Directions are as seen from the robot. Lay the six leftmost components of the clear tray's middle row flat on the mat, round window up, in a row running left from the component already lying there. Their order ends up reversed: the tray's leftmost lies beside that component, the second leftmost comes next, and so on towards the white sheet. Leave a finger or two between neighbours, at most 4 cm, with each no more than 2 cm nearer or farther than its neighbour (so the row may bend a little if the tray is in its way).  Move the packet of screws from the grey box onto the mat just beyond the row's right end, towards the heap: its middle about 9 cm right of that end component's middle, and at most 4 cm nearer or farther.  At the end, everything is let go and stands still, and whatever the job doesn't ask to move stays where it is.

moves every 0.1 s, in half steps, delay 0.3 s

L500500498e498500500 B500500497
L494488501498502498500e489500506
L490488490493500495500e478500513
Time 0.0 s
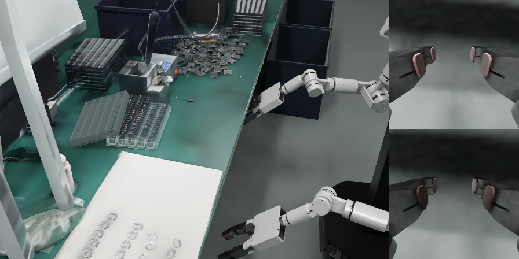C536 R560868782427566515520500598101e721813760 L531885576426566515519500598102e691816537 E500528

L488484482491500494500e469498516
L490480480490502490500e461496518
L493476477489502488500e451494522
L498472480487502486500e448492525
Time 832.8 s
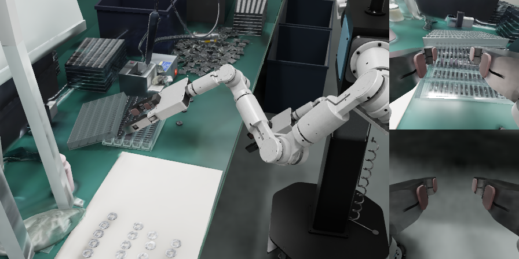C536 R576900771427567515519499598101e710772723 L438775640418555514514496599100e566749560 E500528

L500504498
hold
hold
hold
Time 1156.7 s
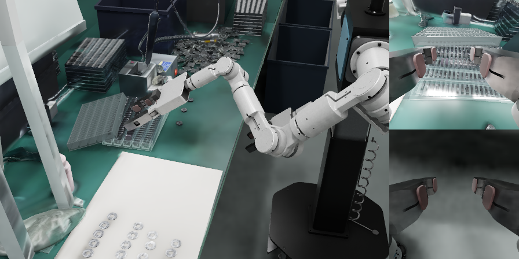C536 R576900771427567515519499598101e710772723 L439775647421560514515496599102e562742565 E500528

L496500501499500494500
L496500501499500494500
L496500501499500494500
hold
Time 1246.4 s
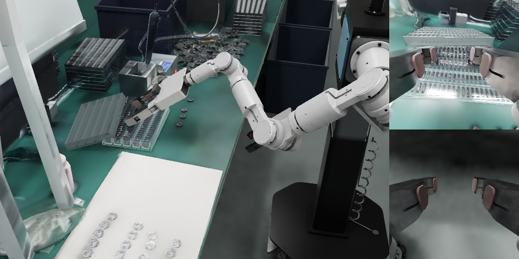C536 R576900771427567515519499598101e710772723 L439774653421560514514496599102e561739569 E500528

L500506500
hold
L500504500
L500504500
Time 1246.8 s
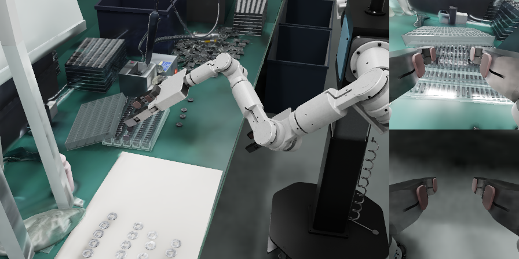C536 R576900771427567515519499598101e710772723 L439775653421559514514496599102e562739569 E500528

hold
hold
hold
hold
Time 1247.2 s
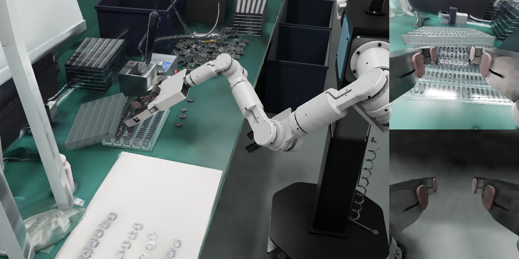C536 R576900771427567515519499598101e710772723 L438775653420559514514496599102e562739570 E500528

L498504500
L498506498499500496500
hold
L498500500502498498500
L498502500499500496500
L496500503499500494500
L496500501501498494500
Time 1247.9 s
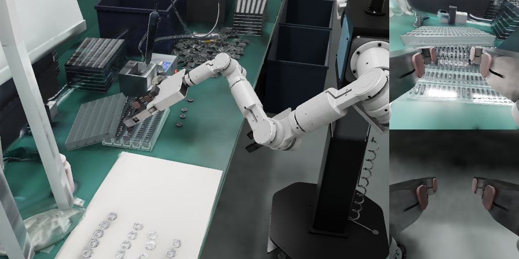C536 R576900771427567515519499598101e710772723 L438775653421560514515496599102e561738570 E500528

L496500501501500494500
L496500501499500494500
hold
L498500502
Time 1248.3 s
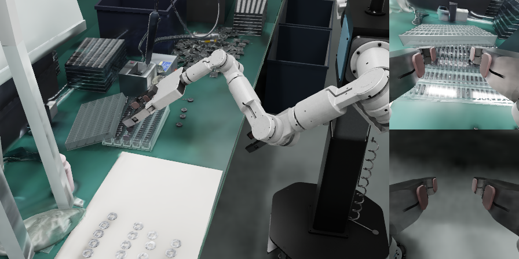C536 R576900771427567515519499598101e710772723 L437775653424564514515496599102e560735572 E500528

L498504500e492492491
Le492490491
hold
hold
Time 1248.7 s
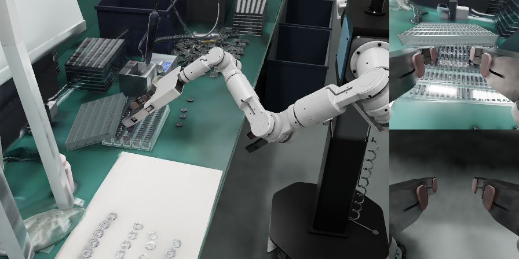C536 R576900771427567515519499598101e710772723 L437776654425565513514496599102e559733573 E500528

L500500500
L502498500
hold
hold
L500502500
L498504500
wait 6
L500498500499500494500
L502498500498500488500
L500494500500500492500
L498496500
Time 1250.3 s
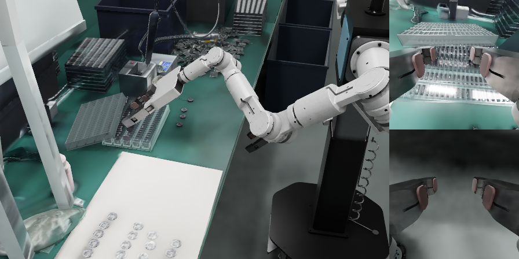C536 R576900771427567515519499598101e710772723 L437776654426566513514497599102e558731573 E500528

L498502500
L498502500
hold
hold
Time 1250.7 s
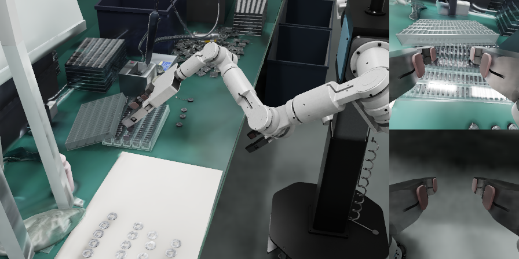C536 R576900771427567515519499598101e710772723 L437776654429569513514496599102e557727574 E500528

L500500500499500496500
L502498500498500492500
Le488474502
Le491486496
L496500501
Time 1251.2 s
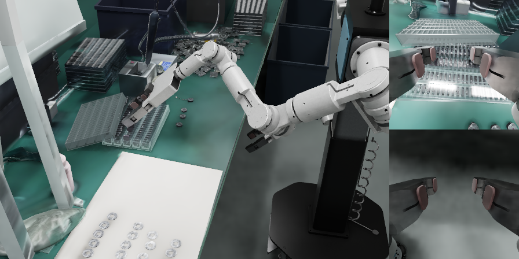C536 R576900771427567515519499598101e710772723 L437776654431572513514496599102e556725575 E500528

L496502501
hold
hold
hold
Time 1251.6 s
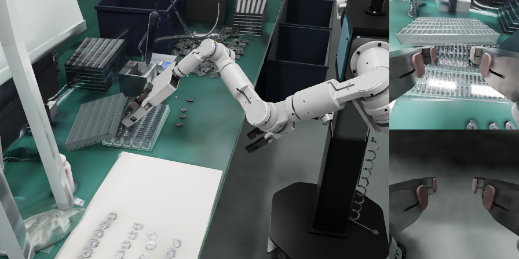C536 R576900771427567515519499598101e710772723 L437776654432572512514496599102e555723575 E500528

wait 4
L502500500
L498496500
L494492501
L492488502
L490488502
L490486502
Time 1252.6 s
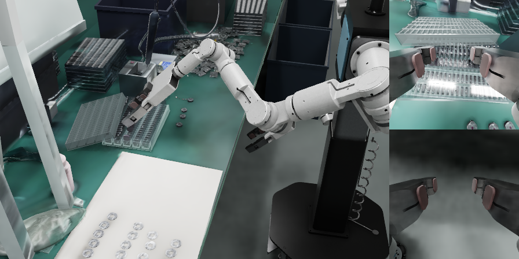C536 R576900771427567515519499598101e710772723 L437776654432572512513496599102e555723575 E500528

L492486502
L500484492501500514491
L511484484503500526491e513578440
L515496491502502518500e512558457
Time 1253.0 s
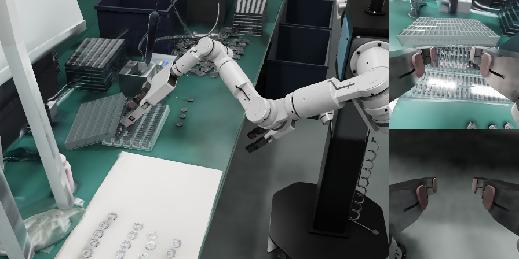C536 R576900771427567515519499598101e710772723 L435774653432572512513496599102e555723574 E500528

L511502484500502518493
L510492480504502528494
L511500485502502518500e536568474
L509510482499502515488e546568485
